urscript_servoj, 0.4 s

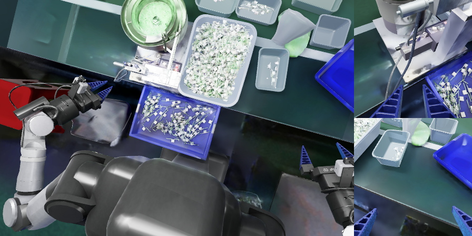R joints 55 -48 -43 -126 -110 45 -146, 243 -418 212, 74 30 -60, 40 -92 2, 103. L joints 47 44 38 -126 103 51 144, 247 374 187, 69 -39 -61, -48 -88 2, 29. Camera 240 -38 1000, -5 14 -99, 27 -95 -15
servoj([0.9529, -0.8322, -0.7544, -2.1943, -1.9155, 0.7919, -2.5450]) # right
rq_move(0) # right
servoj([0.8235, 0.7620, 0.6631, -2.2038, 1.7942, 0.8913, 2.5201]) # left
rq_move(184) # left

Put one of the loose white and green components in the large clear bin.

servoj([0.6234, 0.8565, 0.3550, -2.2479, 1.5566, 0.9909, 2.5079]) # left
